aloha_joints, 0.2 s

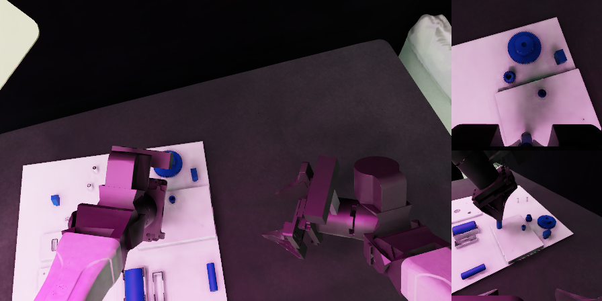R joints -4 79 38 2 -49 -32, 335 -159 108, 56 72 -42, 79 -61 0, 73. L joints -26 113 85 -34 0 0, 401 56 64, 43 -21 -88, -44 -90 0, 13. Camera 158 -2 769, 44 -15 -89, -32 -95 1
[-0.451, 1.979, 1.488, -0.587, -0.002, 0.002, 0.18, -0.066, 1.377, 0.668, 0.027, -0.856, -0.555, 0.99]

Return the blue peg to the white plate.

[-0.454, 1.985, 1.485, -0.580, -0.011, -0.006, 0.00, -0.066, 1.377, 0.668, 0.027, -0.856, -0.555, 1.00]
